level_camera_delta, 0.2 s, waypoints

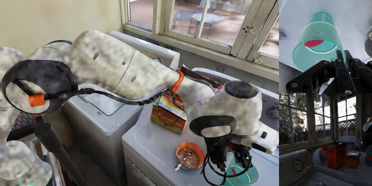R 356 551 256, 35 94 -6, 5 4 100, 6. Camera 685, 0 67 74, 100 0 0

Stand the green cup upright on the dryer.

R495490500500499501526
